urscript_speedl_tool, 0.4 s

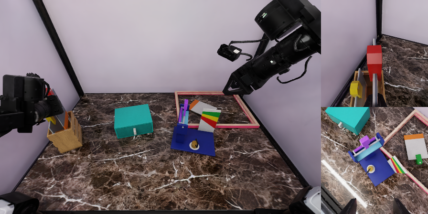R 211 229 356, -37 84 40, 73 0 69, 45. L -415 325 402, -39 45 80, 90 1 43, 5. Camera 581, -1 65 76, 100 1 0

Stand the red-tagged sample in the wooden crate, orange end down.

speedl(in_tool([0.000, 0.000, 0.000, 0.00, 0.00, 0.00]), a=5) # right
rq_move(127) # right
speedl(in_tool([-0.115, 0.002, 0.054, 0.00, 0.03, 0.00]), a=5) # left
rq_move(255) # left
